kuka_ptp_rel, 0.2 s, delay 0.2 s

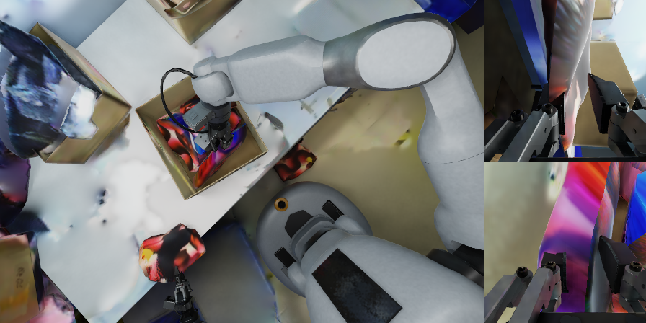R joints -139 -78 76 66 71 -19 -61, 489 9 152, -28 33 -90, 96 9 -26, 29. L joints 97 -33 -16 -64 -119 23 66, 293 451 26, 88 -47 -8, 7 -3 100, 22. Camera 372 -6 926, 5 -1 -100, -69 -72 -3

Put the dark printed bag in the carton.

R: PTP_REL {A1 -0.16, A2 0.28, A3 0.38, A4 0.11, A5 -0.32, A6 0.06, A7 -0.04}
R: GRIP(44.8)
L: PTP_REL {A1 5.22, A2 2.86, A3 -2.97, A4 -5.34, A5 -3.59, A6 -1.51, A7 -1.48}
L: GRIP(0.0)
